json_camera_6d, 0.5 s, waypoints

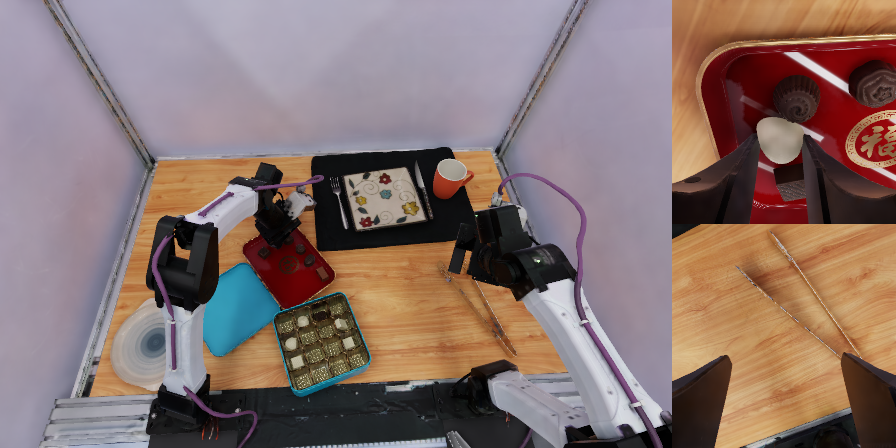R 304 95 767, 20 -3 98, 95 24 -19, 84. L -162 44 992, 26 38 89, 57 68 -46, 32. Camera 874, 1 -55 -83
{"right": {"position": [0.304, 0.095, 0.767], "rotation": [0.235, -0.969, -0.074, 0.951, 0.245, -0.188], "gripper": 0.084}, "left": {"position": [-0.162, 0.044, 0.992], "rotation": [0.780, -0.624, 0.039, 0.570, 0.683, -0.456], "gripper": 0.032}}

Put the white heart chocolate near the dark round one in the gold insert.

{"right": {"position": [0.304, 0.095, 0.767], "rotation": [0.235, -0.969, -0.075, 0.951, 0.245, -0.188], "gripper": 0.084}, "left": {"position": [-0.126, 0.049, 0.896], "rotation": [0.790, -0.613, 0.011, 0.552, 0.703, -0.449], "gripper": 0.018}}
